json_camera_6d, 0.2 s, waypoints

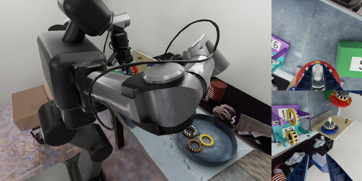R 178 -87 772, -16 9 98, -42 -91 2, 33. L -57 -106 949, 13 85 52, -83 -19 53, 17. Camera 659, 0 -79 -62
{"right": {"position": [0.178, -0.087, 0.772], "rotation": [-0.894, 0.410, -0.181, -0.420, -0.907, 0.021], "gripper": 0.033}, "left": {"position": [-0.057, -0.106, 0.949], "rotation": [-0.544, 0.497, -0.676, -0.828, -0.192, 0.526], "gripper": 0.017}}

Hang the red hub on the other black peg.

{"right": {"position": [0.178, -0.087, 0.772], "rotation": [-0.894, 0.410, -0.183, -0.420, -0.907, 0.021], "gripper": 0.034}, "left": {"position": [-0.056, -0.135, 1.002], "rotation": [-0.632, 0.590, -0.503, -0.753, -0.315, 0.577], "gripper": 0.000}}
